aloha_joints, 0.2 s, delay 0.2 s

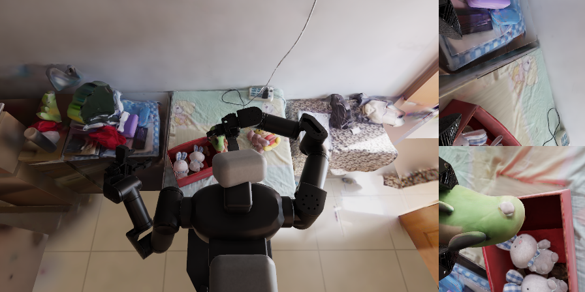R joints -85 -24 85 -97 34 -30 64, 468 80 244, 30 33 -89, -32 92 23, 59. L joints 13 16 46 -133 -18 54 -80, 374 448 222, 75 -29 -59, -38 -92 -3, 92. Camera -187 48 1382, 46 1 -89, 0 -100 -1
[0.223, 0.281, 0.799, -2.317, -0.311, 0.940, -1.400, 1.00, -1.492, -0.426, 1.487, -1.685, 0.588, -0.526, 1.122, 0.63]

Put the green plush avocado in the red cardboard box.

[0.223, 0.281, 0.799, -2.317, -0.311, 0.940, -1.400, 1.00, -1.461, -0.183, 1.786, -1.677, 0.783, -0.172, 0.861, 0.20]
